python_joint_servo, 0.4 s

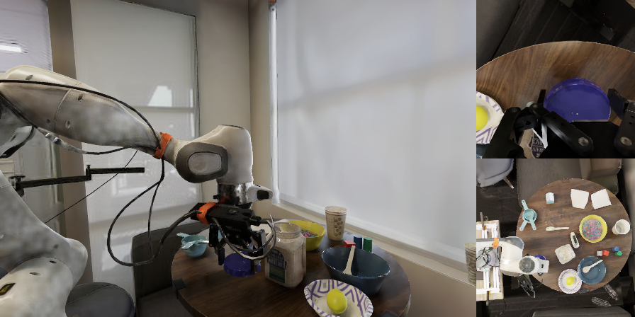R joints -12 -27 2 -143 0 116 -43, 396 -70 99, 2 0 -100, -57 82 -1, 87. Camera 162 -565 409, 44 90 -7, 90 -44 -2
arm.servo_j([-0.201, -0.478, 0.029, -2.489, -0.003, 2.021, -0.759])
arm.gripper.move(0.087)

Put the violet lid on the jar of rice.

arm.servo_j([-0.217, -0.285, 0.111, -2.076, 0.024, 1.812, -0.385])
arm.gripper.move(0.077)
